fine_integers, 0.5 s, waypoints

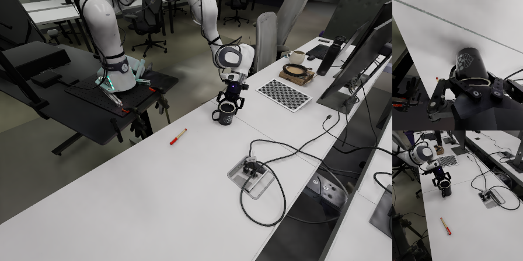R 550 169 65, 0 -53 -85, 100 1 -1, 83. Camera 741 -531 681, -32 60 -73, 88 48 0
54995,16926,6454,18953,19124,-5532,8284

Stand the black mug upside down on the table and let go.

55127,17050,6529,18925,19173,-5483,8720
